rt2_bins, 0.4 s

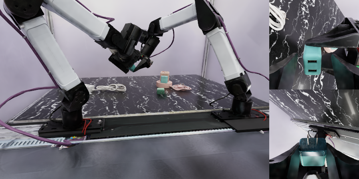R 288 74 155, -11 59 -80, -54 -71 -45, 41. L 269 87 173, 95 -2 -32, 23 -64 73, 59. Camera -484 163 282, 95 -12 -30, -13 -99 0

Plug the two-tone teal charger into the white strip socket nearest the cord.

0 128 128 128 128 128 128 255 128 128 127 128 128 128 199
